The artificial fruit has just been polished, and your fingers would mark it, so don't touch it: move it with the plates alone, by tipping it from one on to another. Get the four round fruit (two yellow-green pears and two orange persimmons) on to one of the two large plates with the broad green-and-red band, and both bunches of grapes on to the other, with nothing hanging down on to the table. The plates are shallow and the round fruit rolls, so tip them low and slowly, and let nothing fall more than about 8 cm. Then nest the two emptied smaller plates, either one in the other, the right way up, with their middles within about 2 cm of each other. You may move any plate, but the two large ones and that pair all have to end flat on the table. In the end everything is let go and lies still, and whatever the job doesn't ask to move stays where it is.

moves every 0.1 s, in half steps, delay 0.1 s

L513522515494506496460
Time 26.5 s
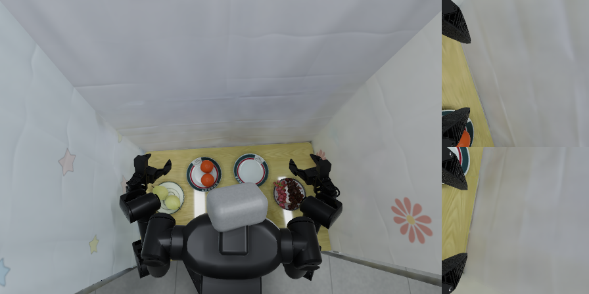C572 R595783334481556581597499523093e579777216 L430790334525560576596497471092e434776218

L528546528490514495460
L535552533487516493460
L532556528485516491460
L530560524483516491466
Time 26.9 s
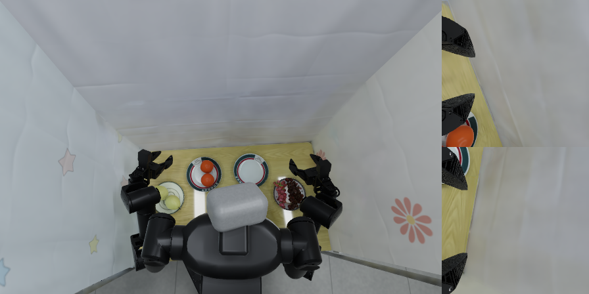C572 R595783334481556581597499523093e579777216 L436799340535565567592489462046e430777224

L523558518483512493476
L525558514479512492488
L527566508475514490500e460490551
L517548507481510493500
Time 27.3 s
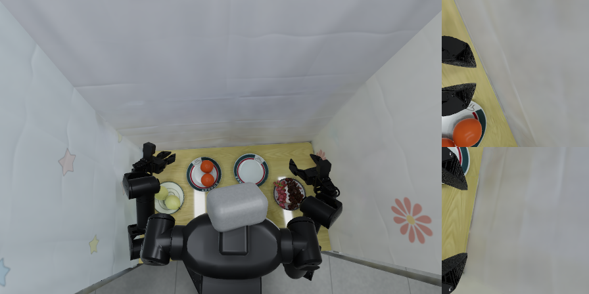C572 R595783334481556581597499523093e579777216 L441810342544570555588479457023e425776232

L510548497479510494500
L517556493473512488500
L515560487469510486500
L513552485469510486500
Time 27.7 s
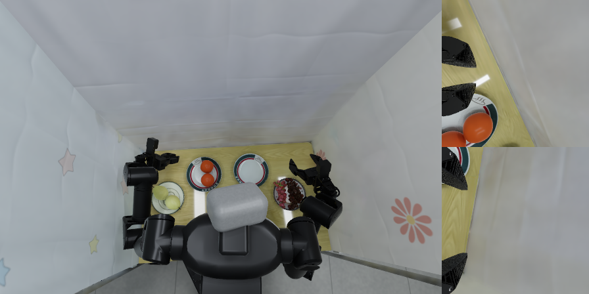C572 R595783334481556581597499523093e579777216 L445823341555575536581463455022e418773243

L510542479469510488500
L508536477469508488500
L508528475467508487500
L508522473467508487500
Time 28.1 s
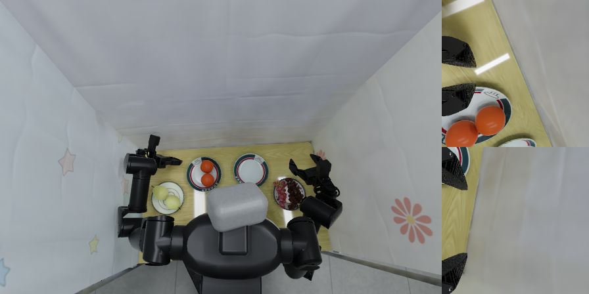C572 R595783334481556581597499523093e579777216 L448829336564575518574447459022e414770252

L504510476469506488500
L506506475469504486500
L504498478469504486500
L503494482473504490500
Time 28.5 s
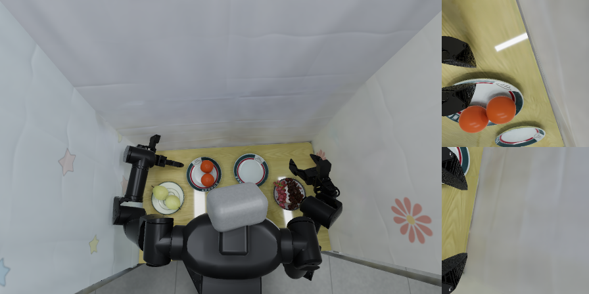C572 R595783334481556581597499523093e579777216 L450831330572569498566431470022e410765262

L499492488481502493500
L501484486477502490500
L503478484471504486500
L497488492481502493500
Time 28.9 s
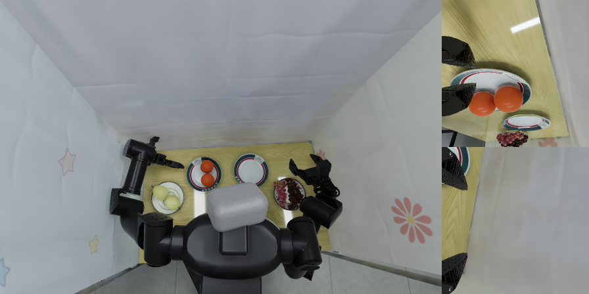C572 R595783334481556581597499523093e579777216 L451828327578561485559421482022e408760270

L496498498
hold
hold
hold
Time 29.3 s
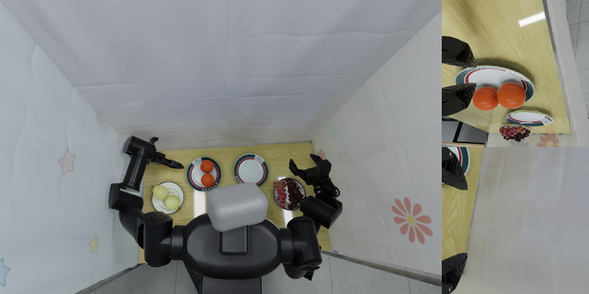C572 R595783334481556581597499523093e579777216 L451827326578559481557419486022e409758274

L508518499
L516538499
L528546496
L528540494
L522526494e506504502
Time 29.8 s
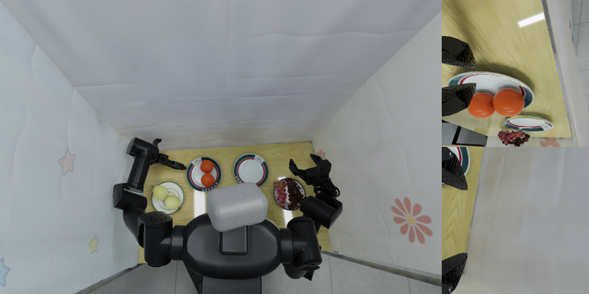C572 R595783334481556581597499523093e579777216 L455835326578559481557419486022e412760274

L520518494e502502500
L514514497
L520510496
L512508495
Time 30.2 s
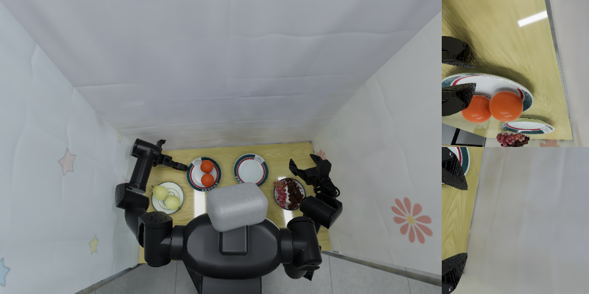C572 R595783334481556581597499523093e579777216 L459837325578559481557419486022e414761274

L510504495
L512504497
L516504497
L514504497
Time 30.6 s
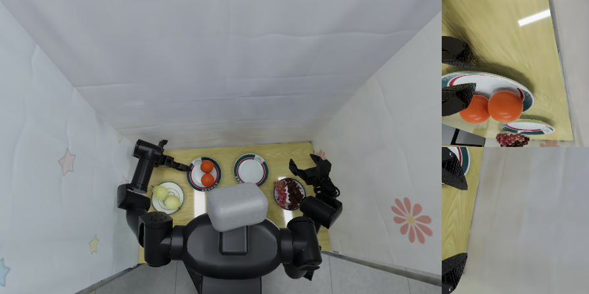C572 R595783334481556581597499523093e579777216 L461838325578559481557419486022e415762274

L512502495
L512502495
L510502497
L506502498500500500477
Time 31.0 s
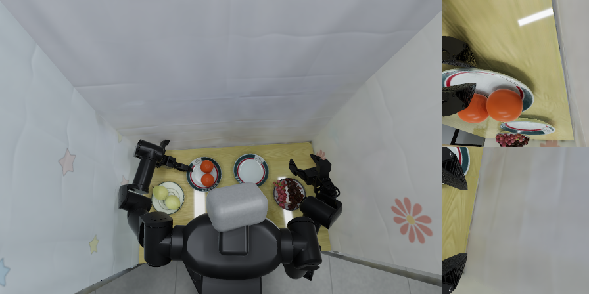C572 R595783334481556581597499523093e579777216 L463838324578559481557419486022e415763273

L502500498500500500477
L502500498500500498485
hold
hold
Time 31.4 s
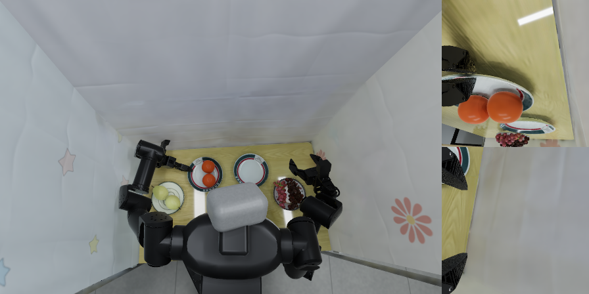C572 R595783334481556581597499523093e579777216 L463838324579559481557419486005e415763273

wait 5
L502490498500502502496
L504480496
L507478489502512500496
L515478483502518498496
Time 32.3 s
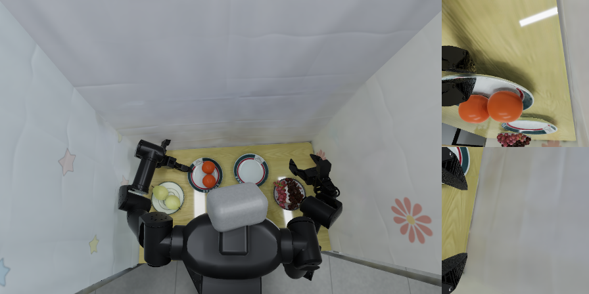C572 R595783334481556581597499523093e579777216 L463837323578560479558420485005e415763273

L524478476502524498496
L530478470502528498496
L537480465502534498496
L543482461502536498496
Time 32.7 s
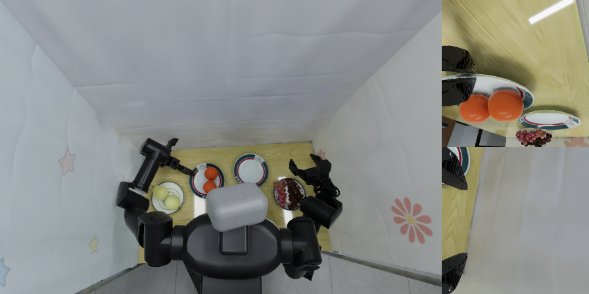C572 R595783334481556581597499523093e579777216 L467834316573559466554419475005e414761274

L549484458502538500496
L553486456500538500496e509482535
L561486459500536498496e517482539
L557488461502536500496
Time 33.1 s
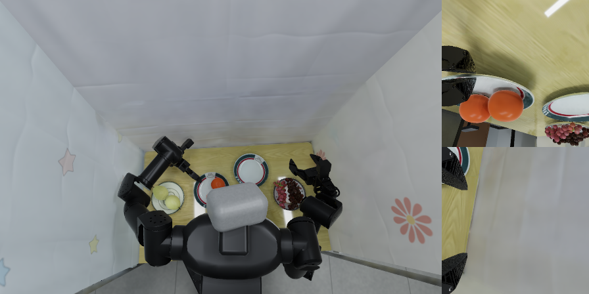C572 R595783334481556581597499523093e579777216 L478832306561559447545419461005e416759280

L542490475502524498496
L546490474500522498496
L554494470500526500496
L556492470500524498496
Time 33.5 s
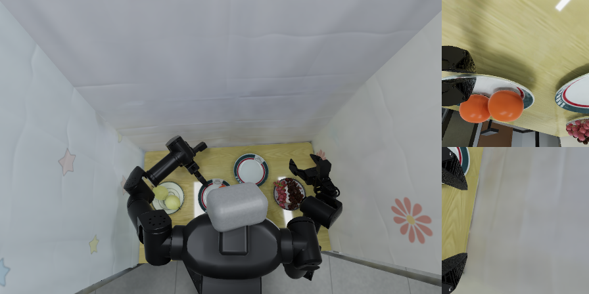C572 R595783334481556581597499523093e579777216 L488832299550560437537420453005e422758285

L552494472500522498496
L550496474500522498496e538492529
L550496476500520498496e540490529
L533498487500514500496
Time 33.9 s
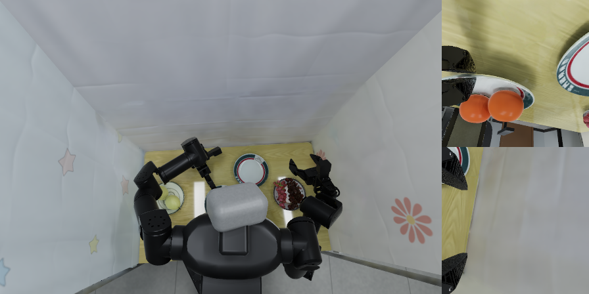C572 R595783334481556581597499523093e579777216 L497832294542559431530419449005e429758289

L527502490500510500496
L523506490500508498496
L519506492500506498496
L516504497500506500496
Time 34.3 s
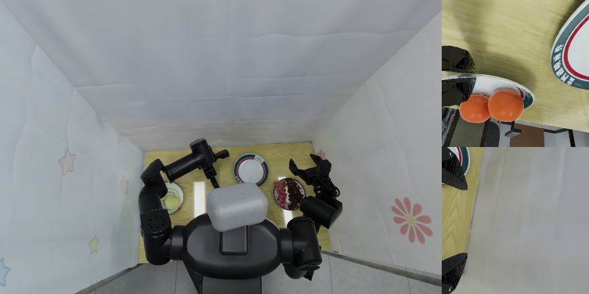C572 R595783334481556581597499523093e579777216 L501834291537559428527420447004e434758291

L514502497
L510498499
L504500502e503490510
L504504502e503490510
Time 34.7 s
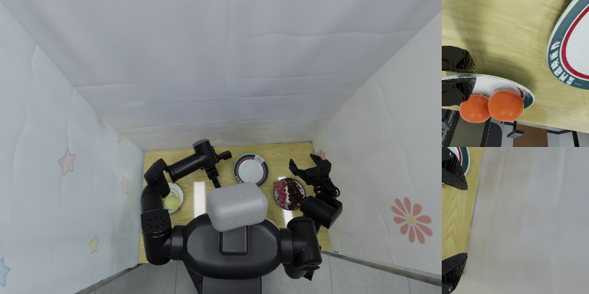C572 R595783334481556581597499523093e579777216 L503835290535559428526420446004e437759292

L500506506
L500506504
L504502502
L504498500498500498518
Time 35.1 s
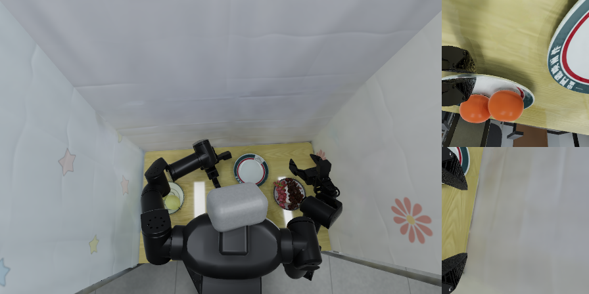C572 R595783334481556581597499523093e579777216 L503837291535560428526420446004e437758293

L502498500500502498518
L502498500500500500515
L502496502500500500506
L502496502
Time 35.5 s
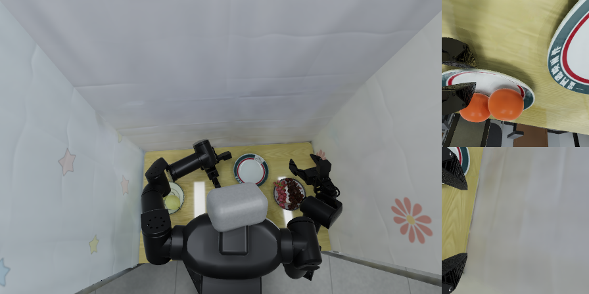C572 R595783334481556581597499523093e579777216 L503837291535559427526419447021e437758293

L502496502
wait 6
L495496508
L491492517
L483478533
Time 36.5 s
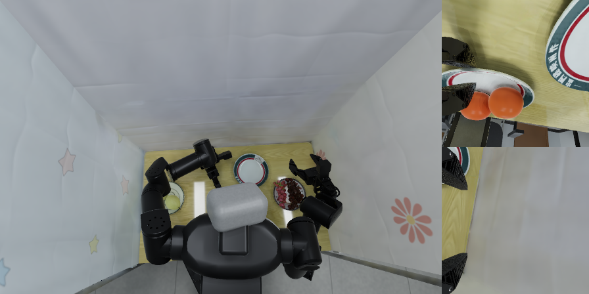C572 R595783334481556581597499523093e579777216 L503836292535559427525419447021e437757294

L475466544
L474442552
L474424550
L475474514502514500500
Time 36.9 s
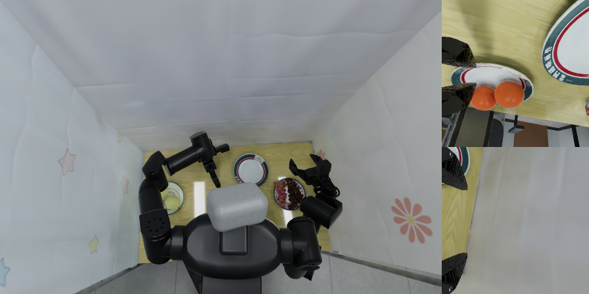C572 R595783334481556581597499523093e579777216 L499824301535558427525419447021e436751298

L474532476502530500500e511484515
L479540467498522504500e513490511
L465524483500522504500
L449518486502530502500
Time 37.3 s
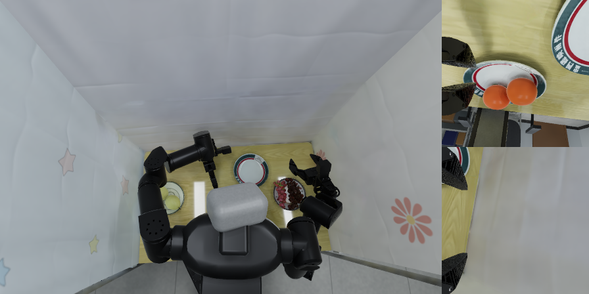C572 R595783334481556581597499523093e579777216 L495828296522558422514419443021e436747301

L434518483502536502500
L431512487502538502500
L426506498500536504500e493466519
L426502504500536502500e496462520
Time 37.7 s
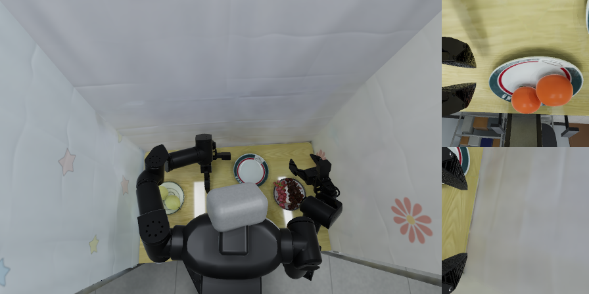C572 R595783334481556581597499523093e579777216 L484830293503558419500419442021e435744303

L421502518502538502500
L421500520502538502500
L424498526502534504500
L428494532500534502500e503464518
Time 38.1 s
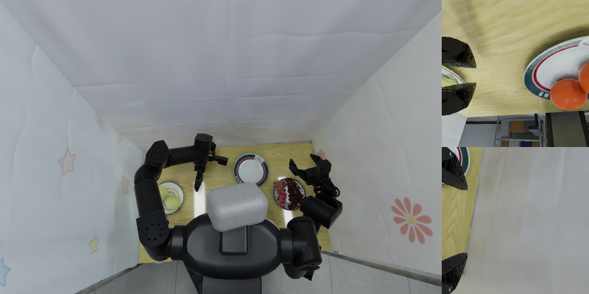C572 R595783334481556581597499523093e579777216 L469830296481559422484419443021e434738306

L454498522500520502500e509466517
L454498530502518504500
L452496532502524502500
L454496534502522502500
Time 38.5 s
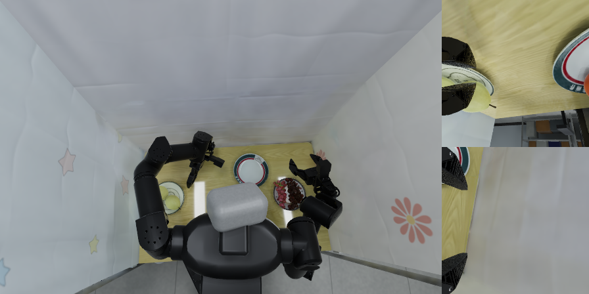C572 R595783334481556581597499523093e579777216 L458829302465559427473419448021e435732309

L475498518502512500500e511476511
L481498516502508500500e515474513
L476494524502512502500
L476498522500512502500
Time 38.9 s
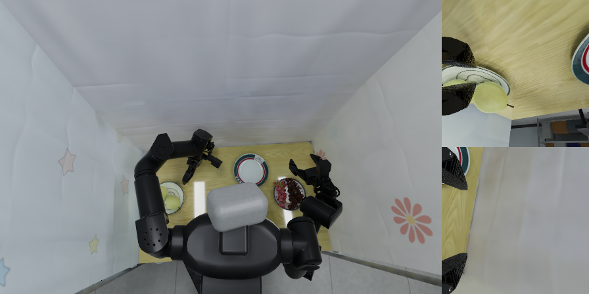C572 R595783334481556581597499523093e579777216 L453828306459559431468419450021e436728310

L481500517500510502500
L485500515502506500500e513484507
L489498513502504500500e515482509
L485498515502506502500
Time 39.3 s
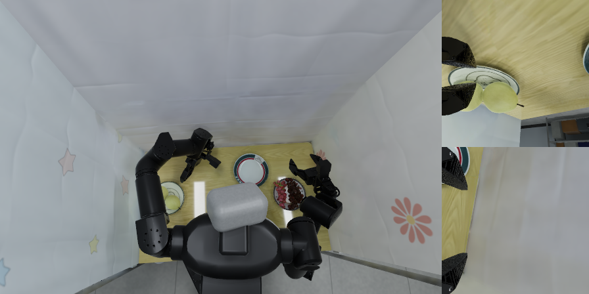C572 R595783334481556581597499523093e579777216 L451828308455559433466419452021e438726311

L487500511
L489500511502504502500
L489500513502504502500e512490505
L493500509e510492503
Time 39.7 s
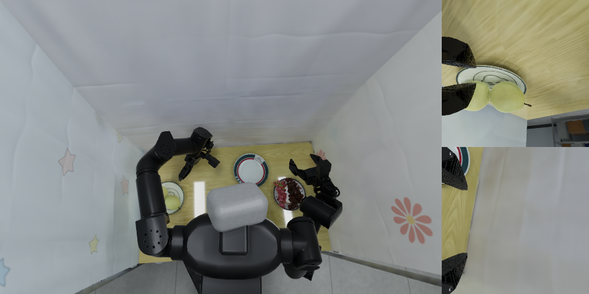C572 R595783334481556581597499523093e579777216 L449827309453559434465419453021e439725312

L495500508
L496502504
L498502502
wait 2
L494520496
L489540489
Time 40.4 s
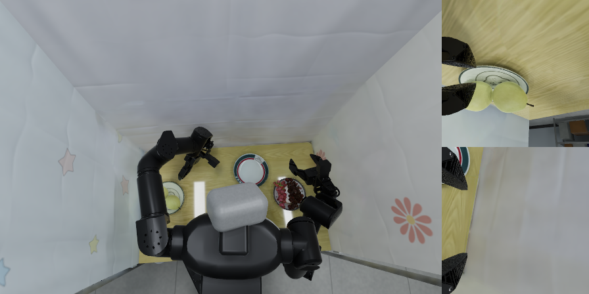C572 R595783334481556581597499523093e579777216 L448828311452559435465420452021e440725312

L484546475
L482544471
L480532471
L478522472
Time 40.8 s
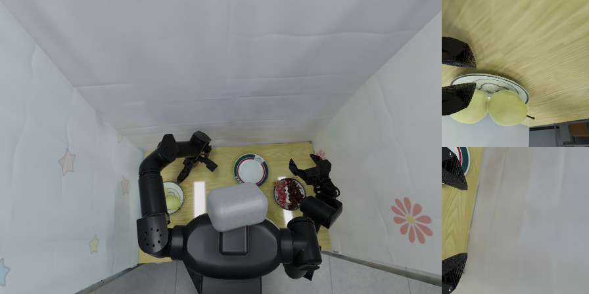C572 R595783334481556581597499523093e579777216 L445836307452559435464420452021e440729311

L482512475
L484508475
L488504481
L489502485
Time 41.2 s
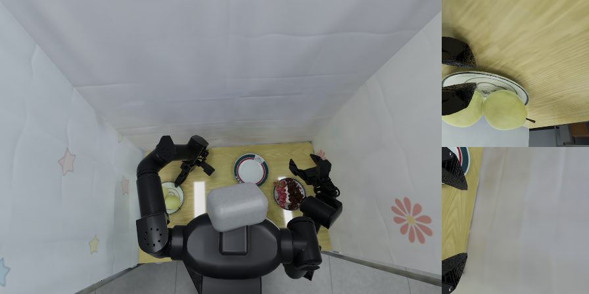C572 R595783334481556581597499523093e579777216 L441839301452559435465419453021e437730310

L494500494500500500478
L498498498500500500478
L500498500500500500486
hold
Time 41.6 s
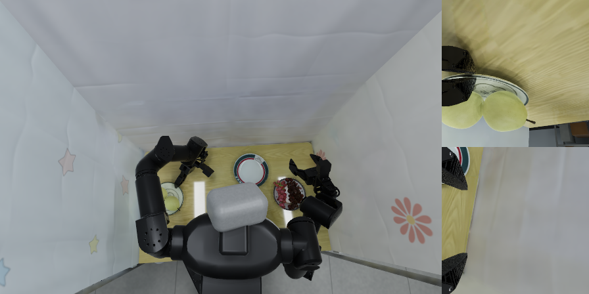C572 R595783334481556581597499523093e579777216 L441839301452559435465419453004e436730310

hold
hold
L500488500
L500478500
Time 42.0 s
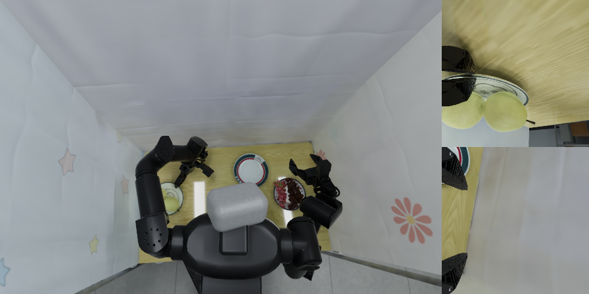C572 R595783334481556581597499523093e579777216 L441838301452559435465419453004e436729310

L506478498500492500496
L512482495500484500496
L517484493498476500496
L519484492500474498496
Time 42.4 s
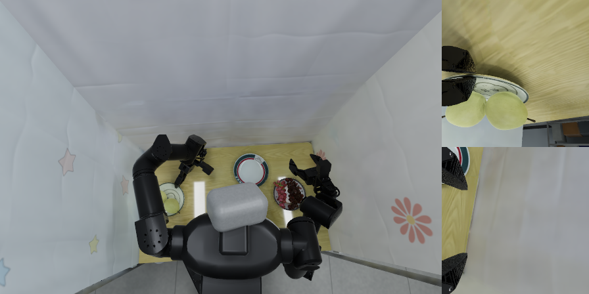C572 R595783334481556581597499523093e579777216 L442835300457559431469419450004e434727310

L522488494500470500496e488488499
L523488492500466500496e488490499
L520488496502466500496
L520488496500466500496
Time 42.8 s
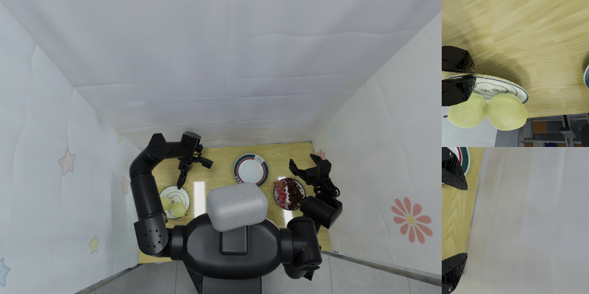C572 R595783334481556581597499523093e579777216 L447832298474559424481419444004e431725310

L524488494500466500496
L524492496500466500496
L524490496500466498496
L524492498500466498496
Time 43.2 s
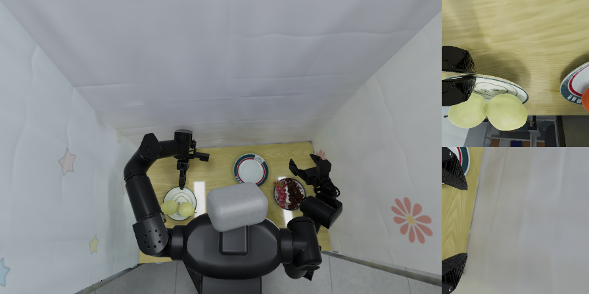C572 R595783334481556581597499523093e579777216 L451830297493559420495419441004e425724308

L522490500498466498496
L524492500498466500496
L525492506500466500496
L525490510502466500496
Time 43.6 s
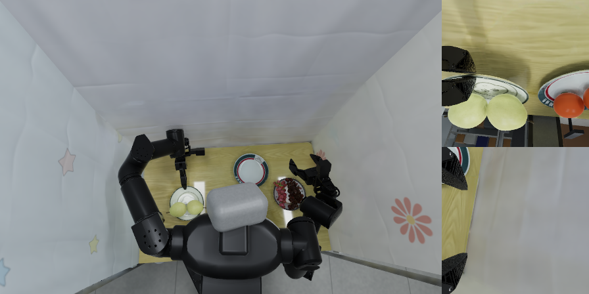C572 R595783334481556581597499523093e579777216 L456828298514559420510419442004e420724306

L527488516502466500496
L527488518502466500496
L528488528504466500496e473508482
L529486536504466502496e477508484
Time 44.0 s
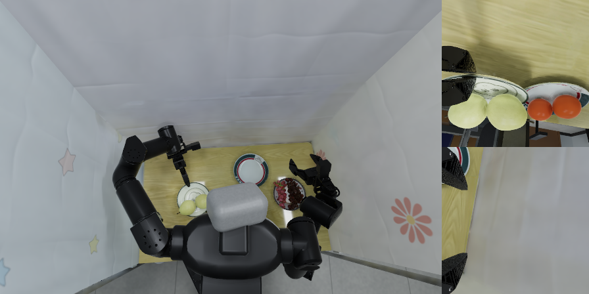C572 R595783334481556581597499523093e579777216 L461826302532561428525421444004e415724303

L534486546506470500496
L528488548506476502496
L521492542504480502496
L514494525502488500496
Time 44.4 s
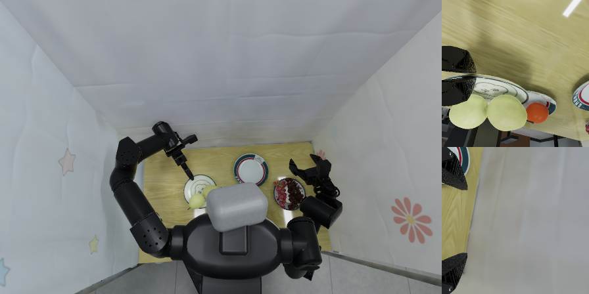C572 R595783334481556581597499523093e579777216 L466824310544565438537424447004e413724302

L512498521502492502496
L510498521500492502496
L512498523500494500496
L509500517500494500496
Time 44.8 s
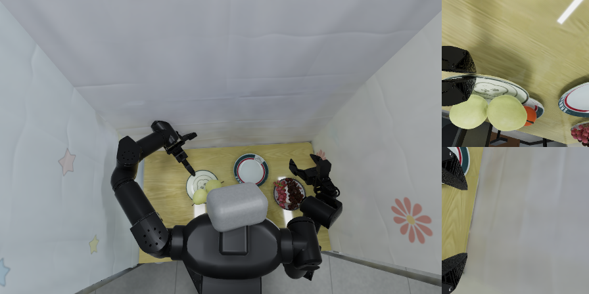C572 R595783334481556581597499523093e579777216 L468823316547566442542425449004e414724303

L509500511
L507500510502496500496
L509498509
L507498510500496500496
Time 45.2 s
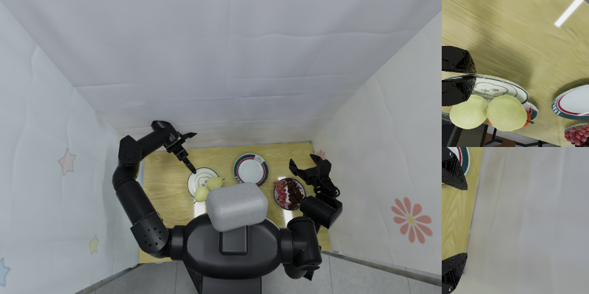C572 R595783334481556581597499523093e579777216 L469824318548567444544426449004e415725303

L507498511
L507498508
L506498502
hold
